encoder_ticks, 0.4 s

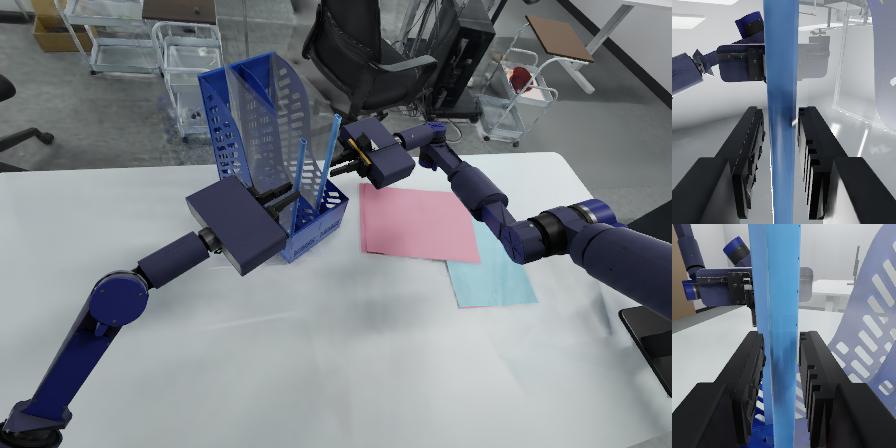R joints -7 74 76 -23 103 114 -111, 671 -222 212, -27 96 0, 96 27 1, 15. L joints 30 108 -54 -76 -60 29 -125, 621 -124 218, 44 -90 0, 90 44 1, 15. Base. Head -20 60. Camera 291 -23 671, 46 -30 -83, -29 -94 18
1968,2892,2915,1790,3219,3346,784,15,2395,3275,1429,1185,1371,2382,631,15,0,0,2048,1823,2730

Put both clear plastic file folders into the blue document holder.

1983,2899,2912,1832,3203,3352,756,44,2397,3270,1431,1201,1345,2372,652,44,0,0,2048,1824,2730
